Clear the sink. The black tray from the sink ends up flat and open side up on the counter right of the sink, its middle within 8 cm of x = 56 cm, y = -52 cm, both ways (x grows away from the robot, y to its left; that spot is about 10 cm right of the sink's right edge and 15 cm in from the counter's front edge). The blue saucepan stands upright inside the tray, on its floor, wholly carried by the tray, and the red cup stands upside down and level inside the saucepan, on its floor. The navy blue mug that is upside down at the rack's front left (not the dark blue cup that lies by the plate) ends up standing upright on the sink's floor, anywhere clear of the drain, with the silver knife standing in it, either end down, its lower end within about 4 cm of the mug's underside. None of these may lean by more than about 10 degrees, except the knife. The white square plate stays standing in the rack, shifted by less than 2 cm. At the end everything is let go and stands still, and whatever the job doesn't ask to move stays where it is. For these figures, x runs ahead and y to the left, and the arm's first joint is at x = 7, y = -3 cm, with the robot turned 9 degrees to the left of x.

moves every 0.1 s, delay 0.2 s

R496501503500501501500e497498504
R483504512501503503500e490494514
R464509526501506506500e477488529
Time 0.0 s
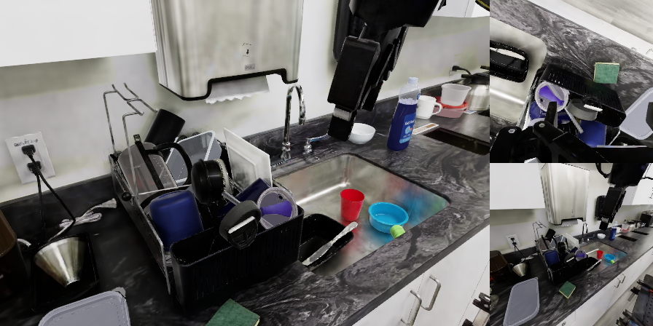C528 R527537339490598515444507417088e643470280

R443518541502509509500e461483546
R424530553502512510500e442481561
R409544559503513511500e424484570
R400557560503514512500e409491572
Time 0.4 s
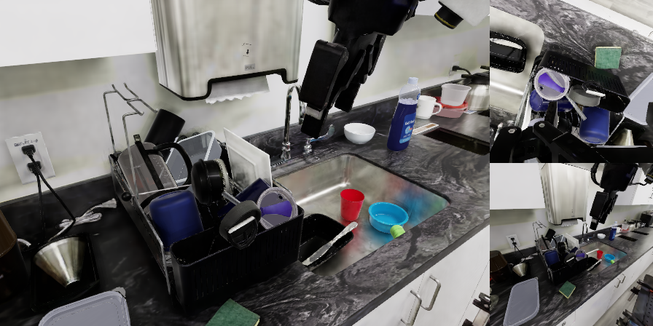C528 R518540346484597517440504420088e638468286

R397569556504513512500e400502567
R402576549504512511500e397513558
R411577540505510511500e401522547
R423572530505507510500e412527535
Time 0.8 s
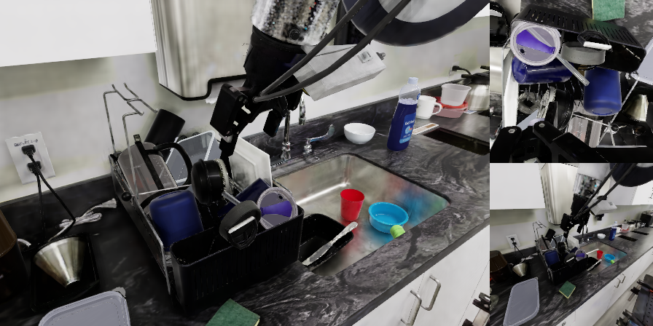C528 R493556362474594523430498429088e617465304

R438559521504505508500e429527523
R456539514504503506500e450522513
R472517510503502504500e471513506
R483501508503501503500
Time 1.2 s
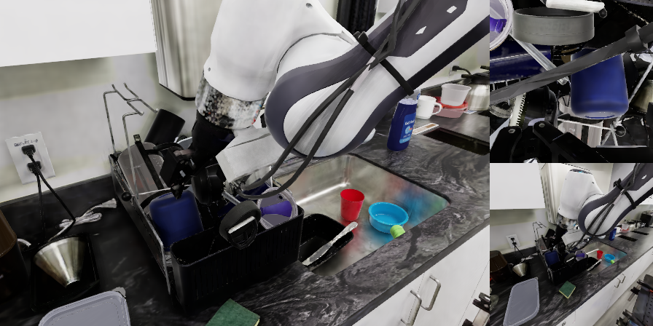C528 R473579369468590528425494434088e594471314

R491492506502501502500
R494491505
R496493504
R497495503
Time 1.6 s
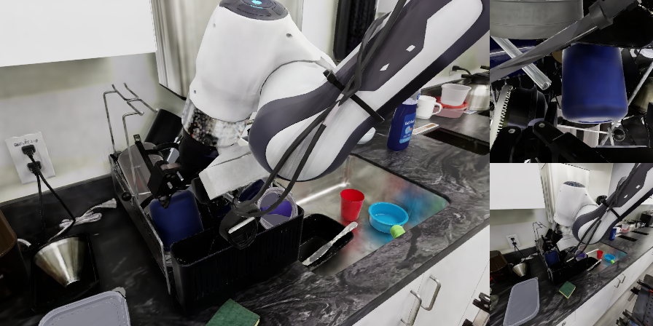C528 R468583370466589529425493434088e587474315

R498496502
R499498501
hold
hold
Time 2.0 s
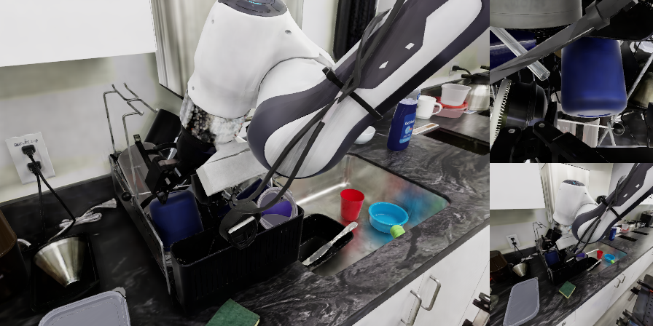C528 R467581371466589530425493435088e587474315

hold
R496510503500499500500
R493518506
R492519507501498500500
R489522508
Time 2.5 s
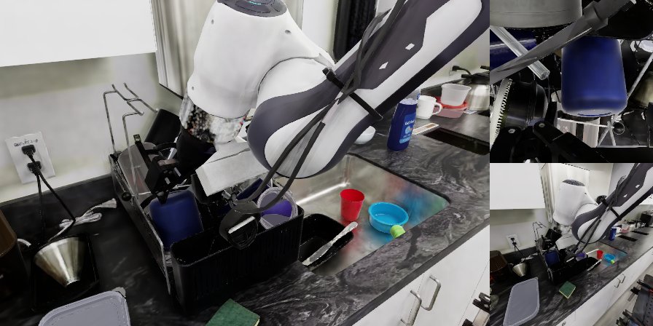C528 R467582371466589531424493435088e587474315

R488521509
R488519509501498500500
R489517508
R490514507
